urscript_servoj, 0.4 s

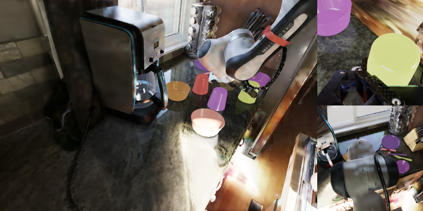R joints -17 14 8 -134 -50 108 -27, 357 -225 45, -47 -64 -61, -80 60 -1, 68. Camera 263 537 442, 51 -61 -61, -75 -66 2
servoj([-0.2991, 0.2495, 0.1447, -2.3371, -0.8694, 1.8927, -0.4764])
rq_move(57)

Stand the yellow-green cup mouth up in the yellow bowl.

servoj([-0.3719, 0.1046, 0.1327, -2.3643, -0.7327, 2.0196, -0.7028])
rq_move(173)
